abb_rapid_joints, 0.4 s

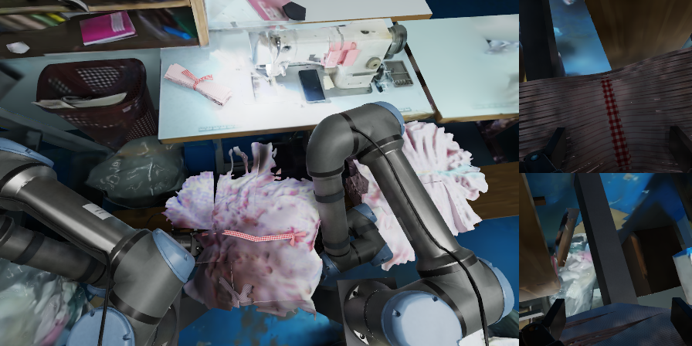R joints -72 -178 -139 33 152 90, 168 -126 -180, -38 81 -45, -92 -29 24, 88. L joints -32 -176 -126 -209 -59 176, 212 118 -111, 4 -91 -42, 98 -5 20, 87. Camera 95 22 792, 38 -4 -92, -4 -100 3
T_ROB_R: MoveAbsJ [-72.3,-177.5,-138.9,33.2,152.2,90.1], vmax, fine, tool0;
T_ROB_R: g_MoveTo 87.6;
T_ROB_L: MoveAbsJ [-32.5,-175.9,-126.1,-208.9,-58.9,175.9], vmax, fine, tool0;
T_ROB_L: g_MoveTo 87.3;

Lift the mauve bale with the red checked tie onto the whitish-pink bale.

T_ROB_R: MoveAbsJ [-72.7,-174.2,-140.1,32.5,152.0,90.9], vmax, fine, tool0;
T_ROB_L: MoveAbsJ [-35.0,-172.9,-126.3,-211.1,-56.5,175.0], vmax, fine, tool0;
T_ROB_L: g_MoveTo 87.4;
